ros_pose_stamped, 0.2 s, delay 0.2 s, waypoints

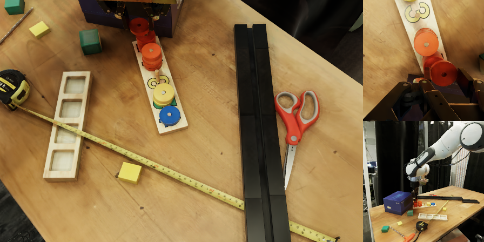R 707 5 89, 0 2 -100, -56 83 1, 36. Camera 406 -336 568, 35 29 -89, 61 -79 -2
pose: {position: {x: 0.7069, y: 0.0052, z: 0.0886}, orientation: {x: -0.296, y: 0.955, z: 0.008, w: 0.003}}
gripper: {position: 0.0358}

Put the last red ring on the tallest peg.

pose: {position: {x: 0.7136, y: 0.0017, z: 0.0818}, orientation: {x: -0.289, y: 0.957, z: -0.001, w: -0.001}}
gripper: {position: 0.0001}
